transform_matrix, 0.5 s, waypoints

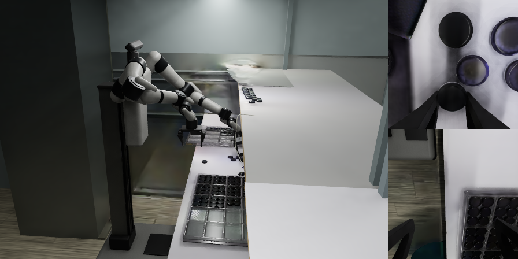R 315 -181 168, 3 0 -100, 100 1 3, 89. L 572 75 18, 17 -20 -96, -98 -3 -17, 28. Camera 482 -1756 826, -9 93 -34, 100 10 0
right matrix: -0.006 1.000 0.028 0.315 1.000 0.006 -0.004 -0.181 -0.004 0.028 -1.000 0.168; gripper: 0.089
left matrix: -0.002 -0.985 0.175 0.572 -0.980 -0.033 -0.198 0.075 0.200 -0.171 -0.965 0.018; gripper: 0.028

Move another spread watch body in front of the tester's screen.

left matrix: -0.002 -0.983 0.182 0.573 -0.979 -0.035 -0.199 0.076 0.202 -0.178 -0.963 0.017; gripper: 0.041
